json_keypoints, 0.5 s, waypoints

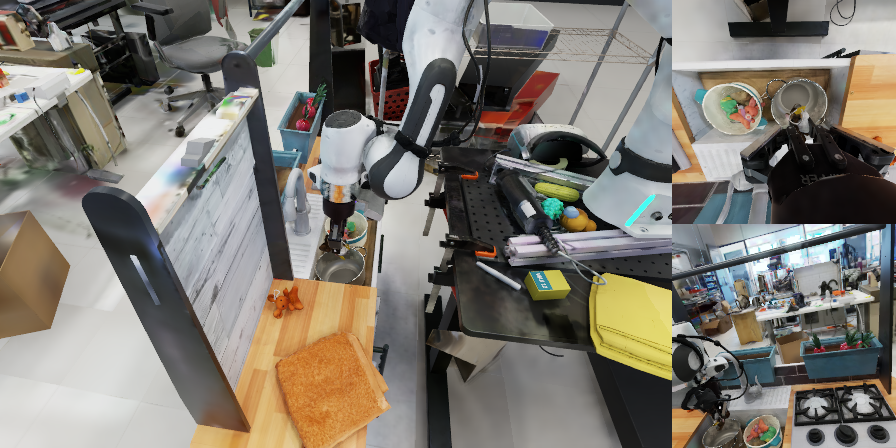R 588 58 139, 2 1 -100, -3 100 1, 27. Camera 477 712 826, 13 -72 -68, -98 -18 1
{"arm": {"points": [586.0, 56.6, 259.0, 588.7, 34.6, 138.7, 587.4, 82.0, 139.3]}}

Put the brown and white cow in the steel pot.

{"arm": {"points": [582.8, 55.4, 180.6, 584.7, 45.1, 60.7, 584.7, 65.3, 60.6]}}
